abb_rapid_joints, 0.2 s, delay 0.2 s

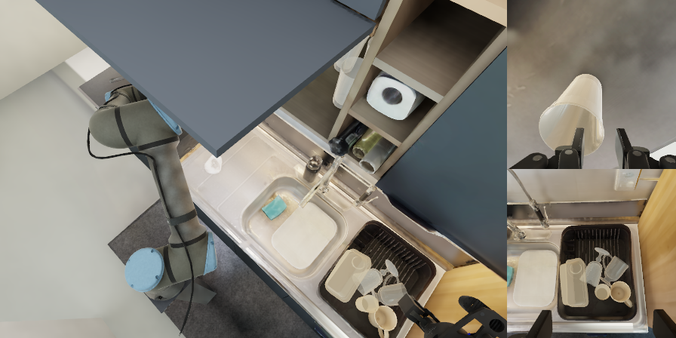R joints -73 -55 -112 -78 84 15, 375 -315 612, 46 2 -89, 0 -100 -1, 88. L joints -29 -145 -70 -45 103 101, 460 932 142, -11 22 -97, -64 -76 -10, 31. Camera 133 -41 1290, 32 30 -90, 68 -73 0
T_ROB_R: MoveAbsJ [-73.1,-54.7,-111.9,-77.8,84.2,15.3], vmax, fine, tool0;
T_ROB_R: g_MoveTo 87.6;
T_ROB_L: MoveAbsJ [-29.0,-145.5,-69.7,-45.2,102.8,101.4], vmax, fine, tool0;
T_ROB_L: g_MoveTo 31.1;

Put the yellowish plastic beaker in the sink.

T_ROB_L: MoveAbsJ [-40.0,-135.1,-80.2,-48.8,98.2,100.6], vmax, fine, tool0;
T_ROB_L: g_MoveTo 31.3;
